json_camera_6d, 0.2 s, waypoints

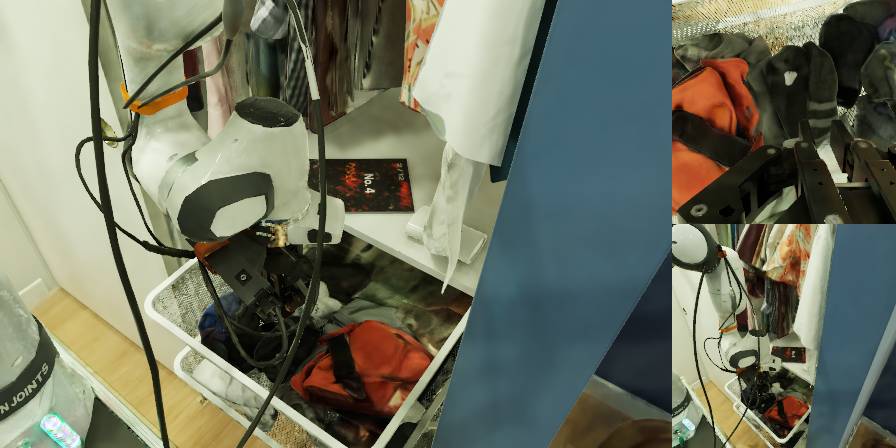R -79 121 856, -1 71 71, -67 -53 52, 20. Camera 653, 0 -71 -70
{"arm": {"position": [-0.079, 0.121, 0.856], "rotation": [-0.744, 0.467, -0.477, -0.668, -0.529, 0.523], "gripper": 0.020}}

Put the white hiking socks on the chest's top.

{"arm": {"position": [-0.064, 0.092, 0.907], "rotation": [-0.806, 0.442, -0.394, -0.592, -0.577, 0.562], "gripper": 0.061}}
